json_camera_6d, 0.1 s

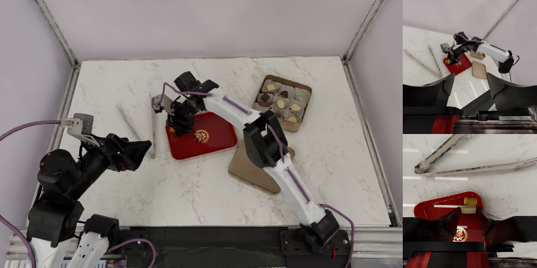R -86 -24 1096, -61 43 67, -5 -86 51, 49. L -168 19 738, 51 -68 53, 76 7 -65, 87. Camera 955, -3 -50 -86
{"right": {"position": [-0.086, -0.024, 1.096], "rotation": [-0.792, -0.276, -0.544, -0.052, -0.858, 0.510], "gripper": 0.049}, "left": {"position": [-0.168, 0.019, 0.738], "rotation": [-0.398, -0.733, -0.552, 0.760, 0.074, -0.646], "gripper": 0.087}}

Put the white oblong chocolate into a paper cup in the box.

{"right": {"position": [-0.085, -0.021, 1.096], "rotation": [-0.797, -0.282, -0.534, -0.050, -0.850, 0.525], "gripper": 0.049}, "left": {"position": [-0.168, 0.019, 0.738], "rotation": [-0.398, -0.733, -0.552, 0.760, 0.074, -0.646], "gripper": 0.087}}
